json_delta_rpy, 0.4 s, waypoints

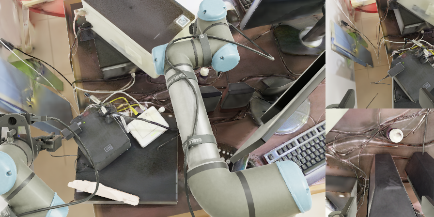R 621 -214 230, -17 -1 -99, 8 -100 0, 88. L 370 261 444, 50 3 -87, 1 -100 -3, 87. Camera 82 -57 1462, 33 -1 -94, -4 -100 0

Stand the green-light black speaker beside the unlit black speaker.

{"right": {"position": {"x": 9.3, "y": -18.4, "z": 60.0}, "rotation": {"roll": 0.4, "pitch": -0.1, "yaw": -0.1}}}
